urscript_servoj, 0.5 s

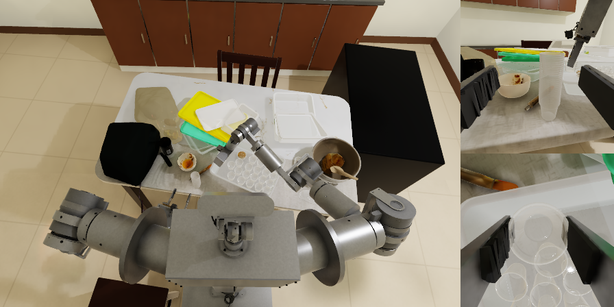R joints 152 -100 -122 -43 21 92 -9, 487 43 92, 15 22 -97, 82 -57 0, 41. L joints 82 61 10 -96 85 96 -108, 268 233 129, 95 -30 6, -31 -95 1, 72. Camera -197 24 1382, 48 -1 -87, 1 -100 2
servoj([2.6458, -1.7460, -2.1250, -0.7585, 0.3683, 1.6128, -0.1626]) # right
rq_move(147) # right
servoj([1.4316, 1.0586, 0.1729, -1.6785, 1.4906, 1.6808, -1.8771]) # left
rq_move(63) # left

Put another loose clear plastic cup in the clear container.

servoj([2.6118, -1.7423, -2.1378, -0.7053, 0.3634, 1.5289, -0.1782]) # right
rq_move(153) # right
rq_move(66) # left
